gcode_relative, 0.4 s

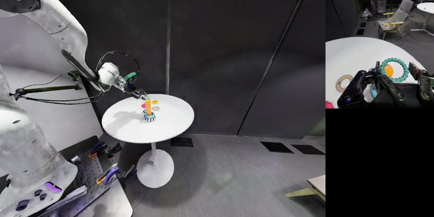R 570 94 222, 56 -66 -50, -77 -64 -2, 65. Camera 192 -485 498, 61 63 -49, 72 -70 -1

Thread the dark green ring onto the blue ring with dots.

G91 G1 X9.2 Y2.5 Z-1.6 A0.0 B0.0 C0.0 S44.3
